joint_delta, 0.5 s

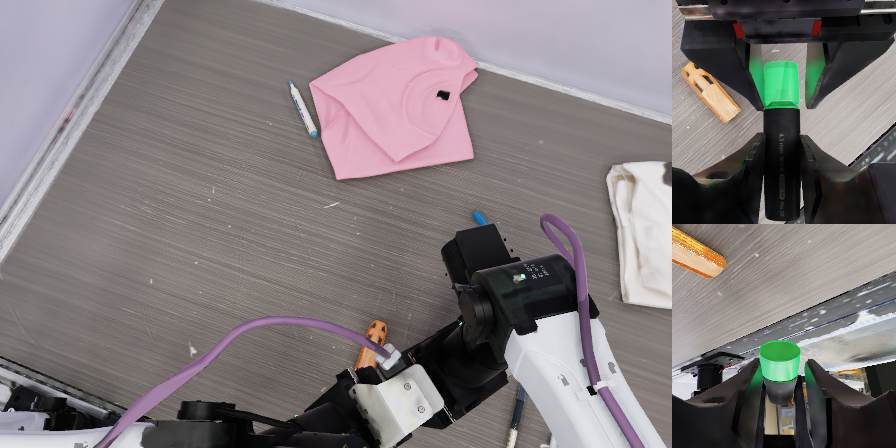R joints 32 104 82 -80 -17 71, 187 -87 114, -33 15 -93, -62 -78 9, 33. L joints -72 85 58 -17 -20 -26, 159 -57 128, 52 -54 -66, -65 -75 11, 26. Camera 148 -16 740, 32 12 -94, 34 -94 -1

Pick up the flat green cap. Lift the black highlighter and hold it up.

R453533499496447455490 L503513512488504501474
